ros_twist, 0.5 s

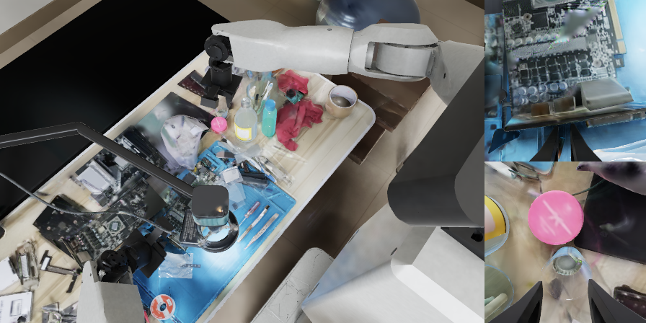R 637 -241 53, -10 15 -98, 93 37 -4, 39. L 479 168 15, 6 -54 -84, -99 5 -11, 10. Camera 186 186 941, 28 -32 -90, -75 -66 0

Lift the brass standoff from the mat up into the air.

right_twist: {linear: {x: 0.000, y: 0.000, z: 0.000}, angular: {x: 0.00, y: 0.00, z: 0.00}}
right_gripper: {position: 0.040}
left_twist: {linear: {x: -0.005, y: 0.001, z: 0.002}, angular: {x: 0.00, y: 0.00, z: 0.00}}
left_gripper: {position: 0.012}
